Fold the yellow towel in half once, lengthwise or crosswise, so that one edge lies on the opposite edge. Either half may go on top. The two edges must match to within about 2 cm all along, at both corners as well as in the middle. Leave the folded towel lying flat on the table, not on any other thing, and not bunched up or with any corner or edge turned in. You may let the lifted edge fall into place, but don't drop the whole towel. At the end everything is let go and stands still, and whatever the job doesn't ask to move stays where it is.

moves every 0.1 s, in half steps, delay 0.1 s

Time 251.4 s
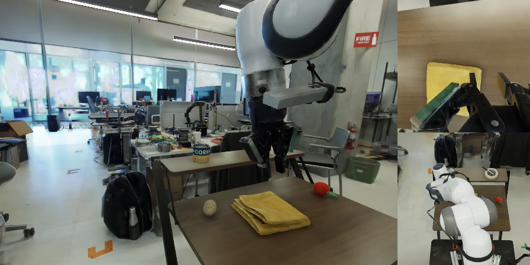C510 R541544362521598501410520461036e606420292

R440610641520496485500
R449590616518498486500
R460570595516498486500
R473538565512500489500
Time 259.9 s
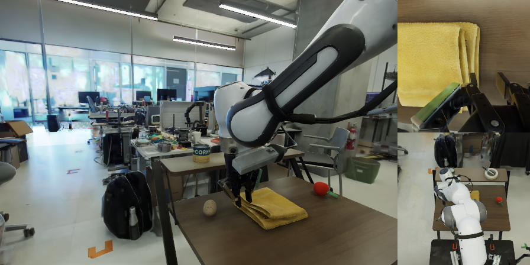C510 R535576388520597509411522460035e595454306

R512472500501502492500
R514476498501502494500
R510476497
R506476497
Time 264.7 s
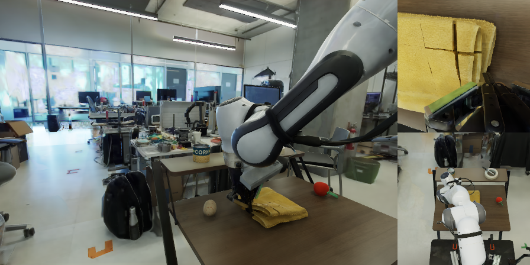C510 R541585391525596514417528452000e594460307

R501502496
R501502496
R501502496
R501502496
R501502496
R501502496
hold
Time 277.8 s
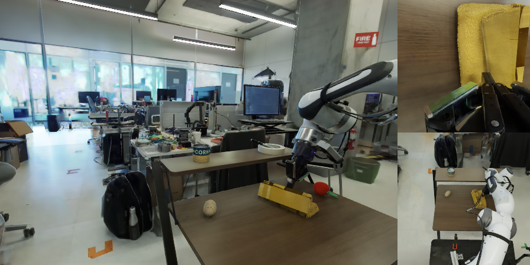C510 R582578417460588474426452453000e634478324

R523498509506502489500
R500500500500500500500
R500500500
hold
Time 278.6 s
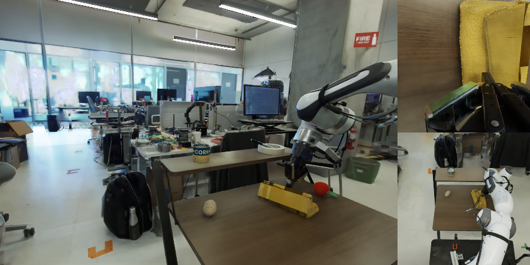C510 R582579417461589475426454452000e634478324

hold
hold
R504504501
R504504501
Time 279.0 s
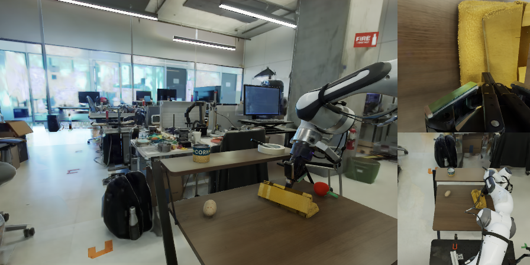C510 R582579417461589475426454451000e634478324

hold
hold
hold
hold
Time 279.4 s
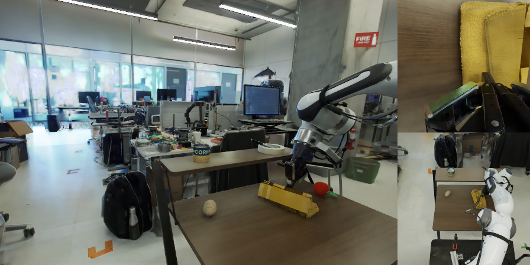C510 R582579417461588475426453452000e634479324

hold
hold
hold
hold
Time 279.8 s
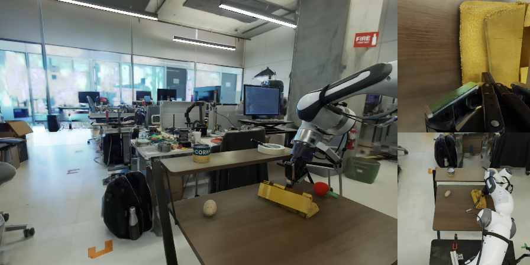C510 R582579417460588475426453452000e634478324

R498486500505498495500
R498472500510494489500
R495446495517490478500
R490422484521486469500
R481418461524484461500
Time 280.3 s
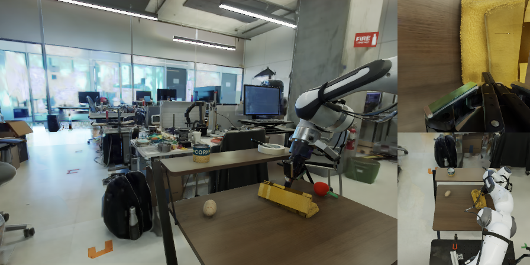C510 R581577419464591479425459448000e633474324

R480424441524482457500
R484460427524484459500
R493492420522486461500
R508514428519488468500
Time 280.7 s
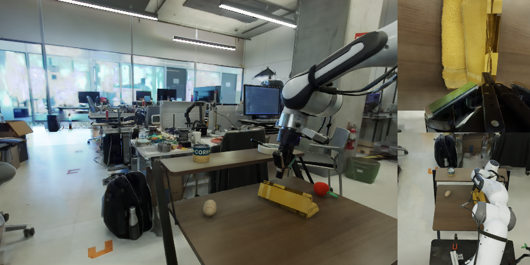C510 R572567416482598488425479437000e627456322

R518520442516492474500
R530520462510496483500
R537516479506498489500
R540514489505500493500
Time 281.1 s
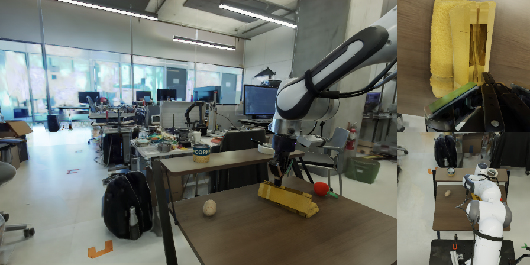C510 R569572409494600494427491433000e622450319

R539516497505500495500
R533520498
R526524500
R524530501
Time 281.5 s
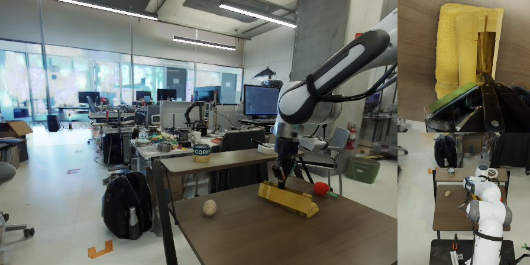C510 R572574409495600495426493433000e622450319

R522534503
R520530501
R516526500
R512524498
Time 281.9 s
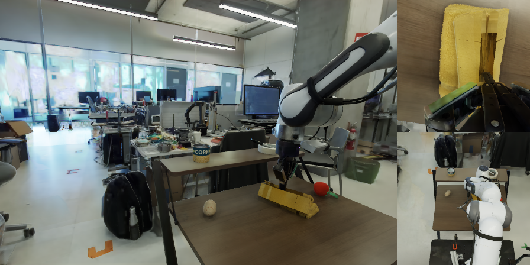C510 R574575409496600495426494433000e622451319

R512524498
R512524498
R512524498
R511522495
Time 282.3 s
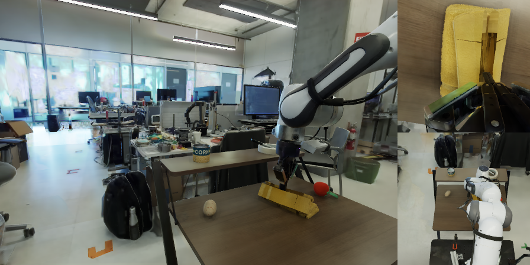C510 R574576410496600496426494433000e622451319

R507518493
R503516490
R503516490
R503516490
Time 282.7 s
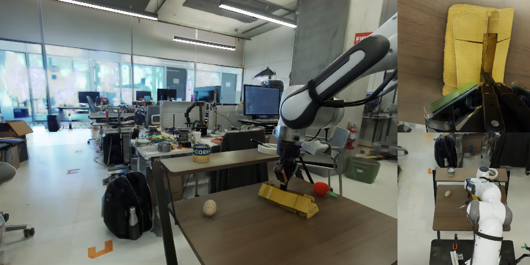C510 R575576410496600497426495433000e622451319

R503516490
R503516490
R503516490
R503516490
R503516490
R503516490
R503516490
R505520493
R507524495
R508528497
R510530499
R510530497
R508528497
R507526495
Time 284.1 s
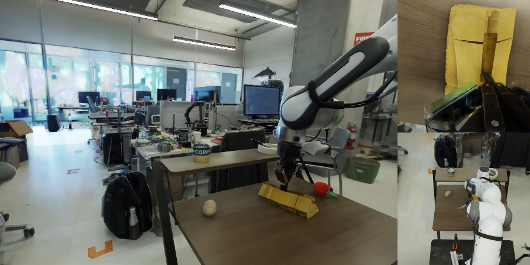C510 R576577411496600497426495433000e622452319

R507526495
R505524493
R505524493
R505524493
R505524493
R505522493
R503522492
R503522492
R503522492
R503522492
R503522492
R503500492
R503478492
R505448495
R505416495
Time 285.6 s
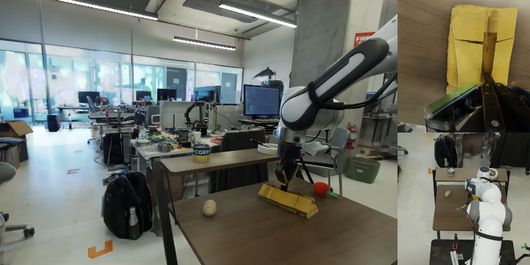C510 R576577411496600497426495433000e622452319

R509374505498498502540
R514340512496498501540
R518346519494498501540
R519368525494498503540
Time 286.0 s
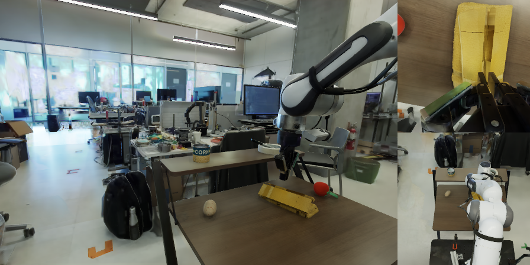C510 R577564415497600498426497433016e623447318

R512414514494498503540
R504454503493498505540
R499478492493498505540
R495484489495498505540
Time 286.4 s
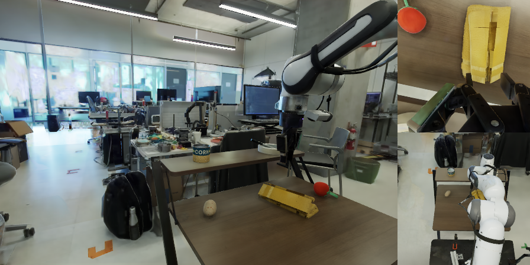C510 R579553419498600498426498433051e624443317

R495484489495498505534
R495484491495498505525
R497484492495500505516
R499484494497500504507
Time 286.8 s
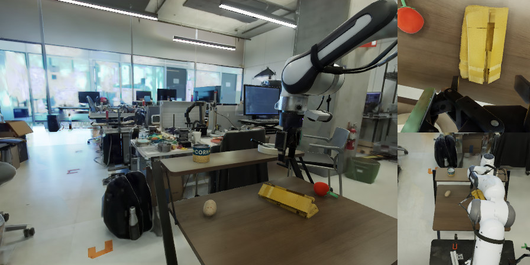C510 R578552418497600497426496433085e624443317

R503486496
R503490496
R501494496
R501498494
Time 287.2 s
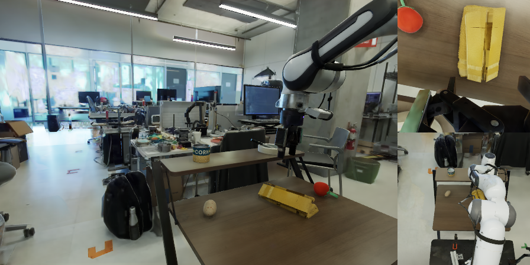C510 R578551418496600496426494433089e625442317

R501502494
R503504494
R503502496
hold
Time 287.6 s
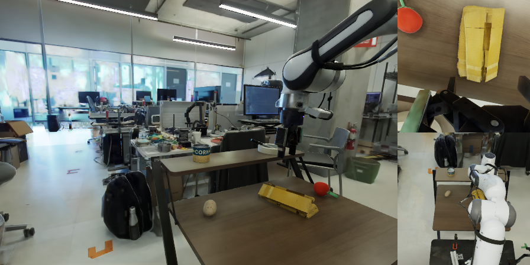C510 R578551418496600496426494433089e625442317

hold
hold
hold
hold
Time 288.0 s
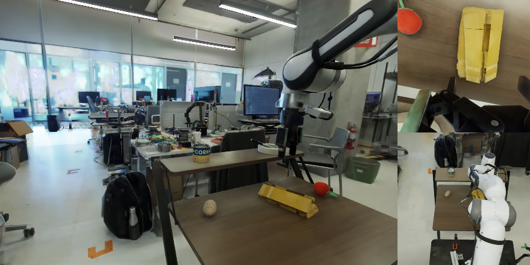C510 R578550417496600495427494432089e625442317

hold
hold
hold
hold
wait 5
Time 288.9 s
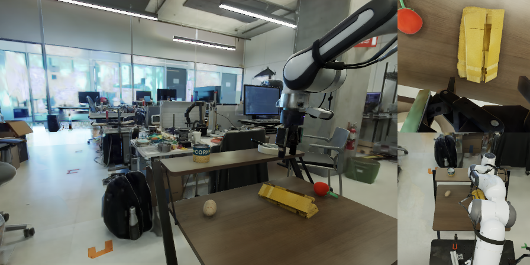C510 R578550418496600496426494432089e625441317

hold
hold
hold
hold
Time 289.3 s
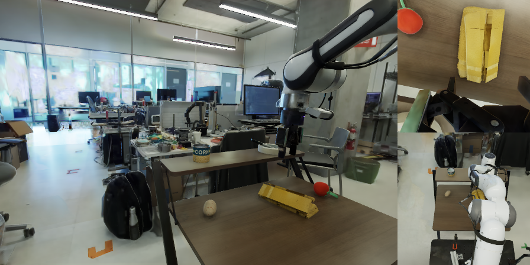C510 R579550418496600496426494433089e625441317

done
